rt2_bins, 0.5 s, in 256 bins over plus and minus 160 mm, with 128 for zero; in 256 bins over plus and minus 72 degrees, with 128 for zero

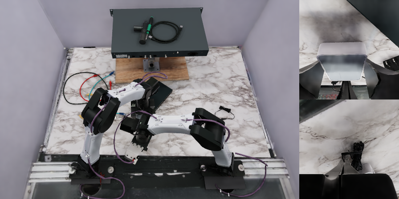R 147 62 20, -7 12 -99, 43 90 8, 1. L 259 64 18, -1 0 -100, 3 -100 0, 70. Camera -156 40 965, 49 -1 -87, -2 -100 0

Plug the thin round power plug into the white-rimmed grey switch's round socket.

0 117 125 127 120 123 138 255 128 128 128 128 128 128 89
